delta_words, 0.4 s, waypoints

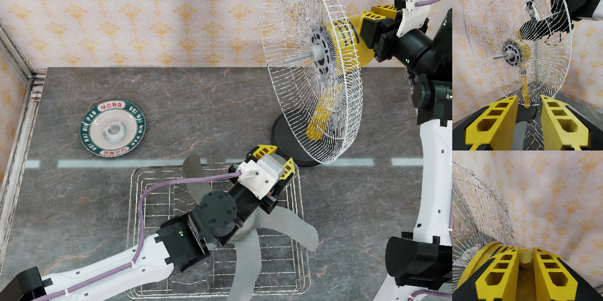R 270 571 563, -48 16 86, 88 0 48, 17. L 103 684 326, 65 -2 76, 76 7 -65, 29. Camera 1029, 1 90 44, 100 -1 0

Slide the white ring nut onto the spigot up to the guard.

R down 3 tipnear 1 close 17 L left 112 down 82 away 61 tipnear 18 ccw 11 tipleft 7 open 1
